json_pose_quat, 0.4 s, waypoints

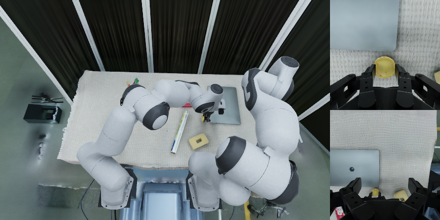R 337 -488 309, 0 1 -100, -100 3 0, 85. L 397 -282 40, 0 0 -100, -100 0 0, 36. Camera -199 -20 1205, 49 0 -87, 2 -100 1
{"right": {"position": [0.337, -0.488, 0.309], "rotation": [0.003, -0.697, 0.717, 0.004], "gripper": 0.085}, "left": {"position": [0.397, -0.282, 0.040], "rotation": [0.001, -0.709, 0.705, 0.001], "gripper": 0.036}}

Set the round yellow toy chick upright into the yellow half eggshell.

{"left": {"position": [0.398, -0.282, 0.068], "rotation": [0.001, -0.709, 0.705, 0.000], "gripper": 0.060}}
